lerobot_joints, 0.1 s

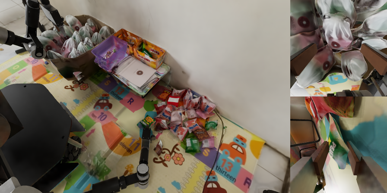R joints 91 -93 -60 -81 56 65 3, 464 -363 31, 67 52 -53, -42 -33 -85, 28. L joints -126 -90 101 -110 -14 147 -21, 481 470 312, -4 -1 -100, 0 -100 1, 74. Camera 249 -546 916, 37 35 -86, 69 -72 0
{"right_j1.pos": 90.8, "right_j2.pos": -92.9, "right_j3.pos": -60.0, "right_j4.pos": -80.7, "right_j5.pos": 56.1, "right_j6.pos": 65.4, "right_j7.pos": 3.0, "right_grip.pos": 38, "left_j1.pos": -126.5, "left_j2.pos": -89.8, "left_j3.pos": 101.3, "left_j4.pos": -109.8, "left_j5.pos": -14.2, "left_j6.pos": 146.8, "left_j7.pos": -20.7, "left_grip.pos": 100}

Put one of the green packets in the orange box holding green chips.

{"right_j1.pos": 90.5, "right_j2.pos": -92.8, "right_j3.pos": -59.8, "right_j4.pos": -80.2, "right_j5.pos": 56.7, "right_j6.pos": 65.3, "right_j7.pos": 2.2, "right_grip.pos": 9, "left_j1.pos": -126.5, "left_j2.pos": -89.8, "left_j3.pos": 101.3, "left_j4.pos": -109.8, "left_j5.pos": -14.2, "left_j6.pos": 146.8, "left_j7.pos": -20.7, "left_grip.pos": 100}
